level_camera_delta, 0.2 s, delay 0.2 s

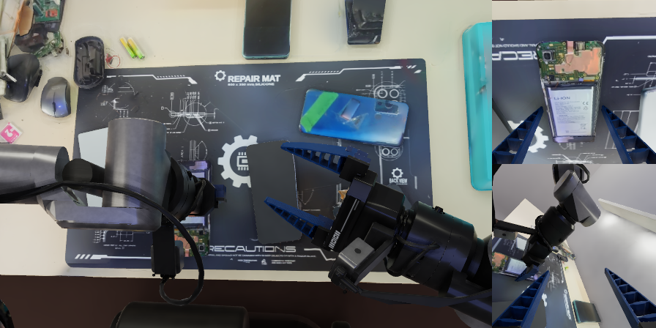R -30 648 107, -90 1 43, 28 -75 60, 89. L -194 839 104, 0 100 0, -100 0 1, 86. Camera 852, -11 98 19, 99 12 0

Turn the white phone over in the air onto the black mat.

R500500500500500500501 L500491500500500500501
